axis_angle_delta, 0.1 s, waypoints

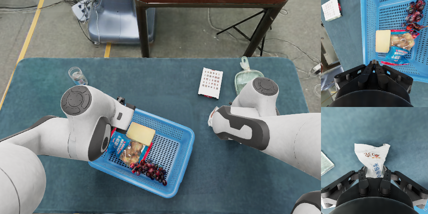R 521 -295 39, -1 1 -100, -91 42 1, 49. L 506 142 145, 26 -9 -96, -90 33 -28, 1. Camera 236 -21 862, 40 2 -92, 4 -100 -1

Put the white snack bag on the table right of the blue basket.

right position: 0.2 0.0 0.1; rotation: -0.48 -0.84 0.24 0.5; gripper: 0.9
left position: 0.4 -0.3 -0.3; rotation: -0.27 -0.17 -0.95 0.7; gripper: 0.0
